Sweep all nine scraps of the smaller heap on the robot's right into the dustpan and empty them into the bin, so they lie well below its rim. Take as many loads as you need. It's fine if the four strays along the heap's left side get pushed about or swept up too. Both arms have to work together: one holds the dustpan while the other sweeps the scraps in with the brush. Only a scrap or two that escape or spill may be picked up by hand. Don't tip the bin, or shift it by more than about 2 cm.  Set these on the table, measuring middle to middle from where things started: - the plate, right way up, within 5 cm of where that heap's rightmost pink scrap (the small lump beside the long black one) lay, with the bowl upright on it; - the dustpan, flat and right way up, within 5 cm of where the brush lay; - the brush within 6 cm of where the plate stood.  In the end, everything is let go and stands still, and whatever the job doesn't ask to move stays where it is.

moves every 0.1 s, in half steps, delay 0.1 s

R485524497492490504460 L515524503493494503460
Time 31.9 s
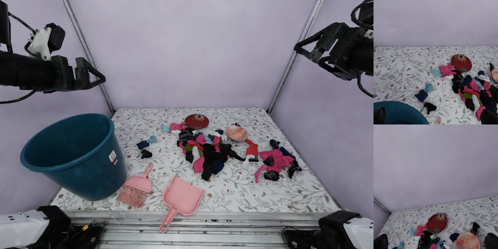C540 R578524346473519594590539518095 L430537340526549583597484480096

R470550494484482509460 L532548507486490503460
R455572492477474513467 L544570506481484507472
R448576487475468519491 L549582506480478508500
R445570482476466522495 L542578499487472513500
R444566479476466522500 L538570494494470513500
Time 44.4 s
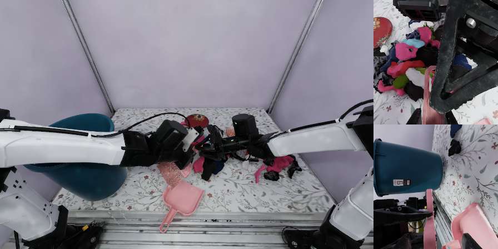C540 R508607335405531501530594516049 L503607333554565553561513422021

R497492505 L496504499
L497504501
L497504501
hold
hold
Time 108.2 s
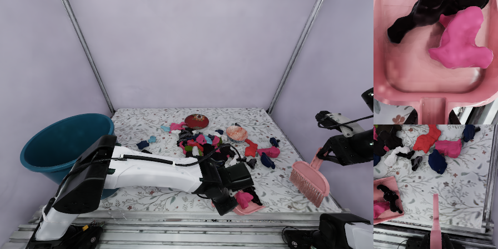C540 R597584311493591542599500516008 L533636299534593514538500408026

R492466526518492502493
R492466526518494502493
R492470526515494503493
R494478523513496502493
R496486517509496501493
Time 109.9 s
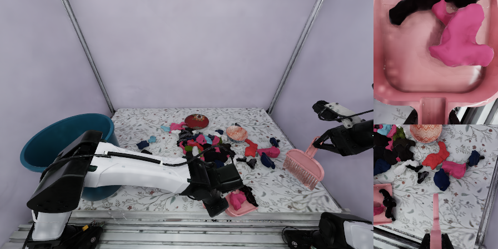C540 R596580319483586549593498536007 L524634298534593515538500408026

R475510537514432500493 L524366514521496444490
R473508533514430500493 L516366523518494452490
R473506533514430500493 L502372533511490462490
R473504533516430501493 L486382539507488471490
R475498534518432502493 L471392543506486477490
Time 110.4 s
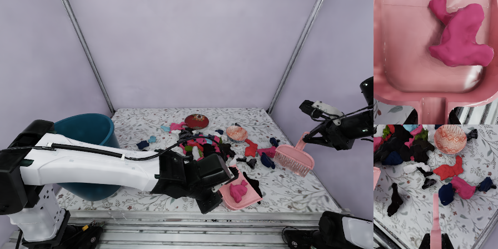C540 R594582327467584543574495567007 L521618297549585520539499408026

R474496531518434502493 L458402544504484483490
R473496530518434502493 L453408541502484487490
R475498527515434503493 L452410535500484486490
R474500524512434503493 L451412534500484486490
R475502519511434505493 L449410533500484486490
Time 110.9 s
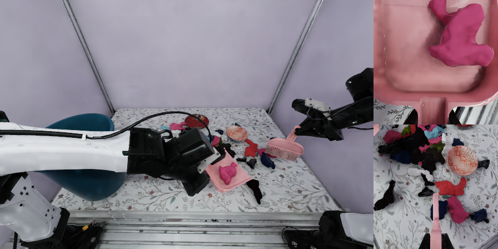C540 R593583336454581537544485589008 L511604304549584524546498411026

R472502513508434506493 L449408533501484484490
R473502508507436507493 L448408530500484483490
R472512503507436507493 L450406531500484483490
R472522498507438507493 L450406531501484481490
R472546481509452508493 L450404531502484479490
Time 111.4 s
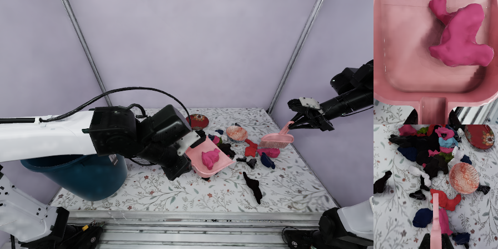C540 R592584345445579525510476597008 L497594309546585526554497416026

R473560468509466508493 L449404529503484481490
R475564462508480510493 L447406529505484479490
R478556464506488509493 L445408528505482479490
R481536478509494508493 L441414528505482482490
R484528484506496509493 L439418526505480482490
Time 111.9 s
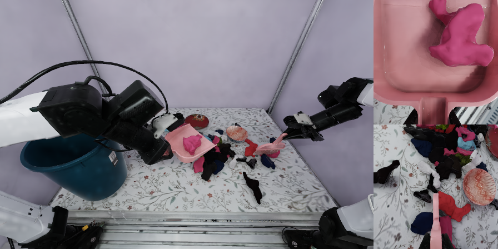C540 R590597343441579518493473596008 L483583313544585529562495421026

R484528484502498508493 L440422525507480483490
R485530483499498509493 L436428524507480483490
R485530480496498509493 L434432523508478484490
R484532477496500509493 L431434524508478484490
R484522477495500511493 L429438523511476483490
